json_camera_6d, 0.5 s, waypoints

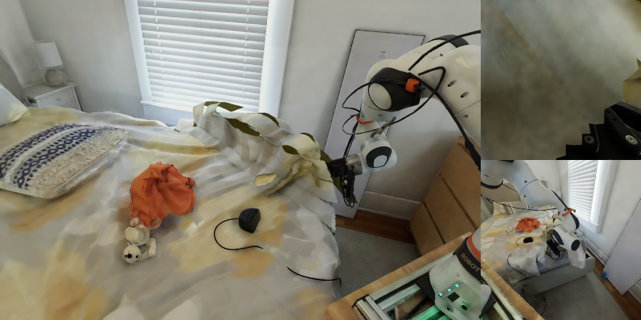R 266 62 1052, -96 22 18, -28 -61 -74, 0. Camera 712, 4 -83 -56
{"arm": {"position": [0.266, 0.062, 1.052], "rotation": [0.048, 0.763, -0.645, -0.278, -0.610, -0.742], "gripper": 0.000}}

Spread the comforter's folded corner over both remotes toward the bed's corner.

{"arm": {"position": [0.260, 0.068, 1.052], "rotation": [0.064, 0.762, -0.644, -0.278, -0.607, -0.745], "gripper": 0.000}}
